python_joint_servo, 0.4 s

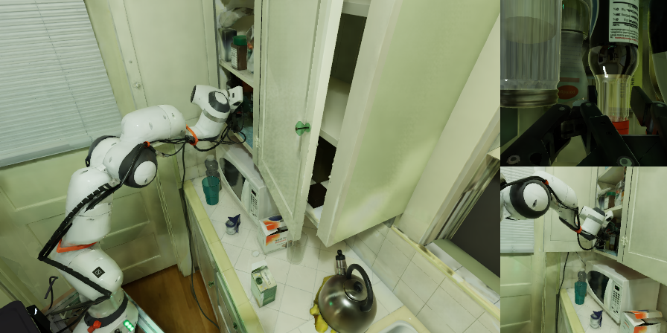R joints 3 22 -1 -79 -67 149 76, 859 -27 492, 82 -44 -37, 48 88 0, 40. Camera -77 -654 1006, 64 49 -59, 61 -79 1
arm.servo_j([0.055, 0.386, -0.025, -1.371, -1.170, 2.605, 1.326])
arm.gripper.move(0.040)

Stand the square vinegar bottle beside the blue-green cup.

arm.servo_j([0.053, 0.302, -0.012, -1.479, -1.146, 2.619, 1.305])
arm.gripper.move(0.051)
